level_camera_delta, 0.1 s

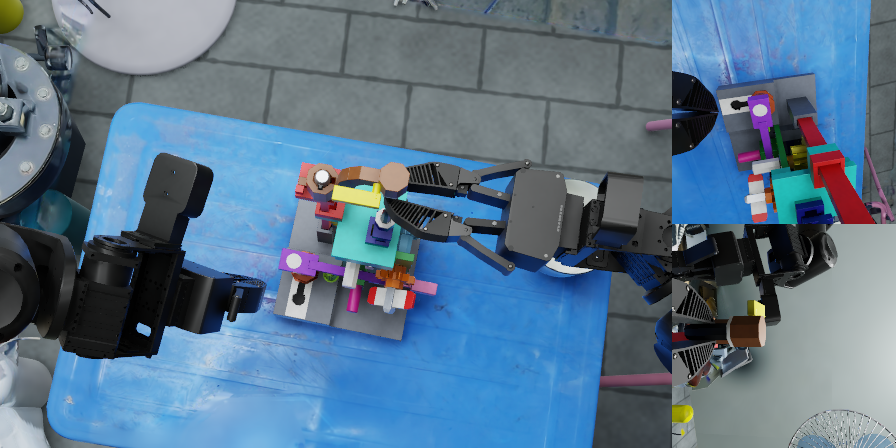R 57 798 194, -98 1 20, 20 1 98, 14. L -89 951 127, 45 88 12, 85 -38 -36, 0. Camera 1089, 0 98 21, 100 0 0

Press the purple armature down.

R500500500500500500486 L526511536480490515500
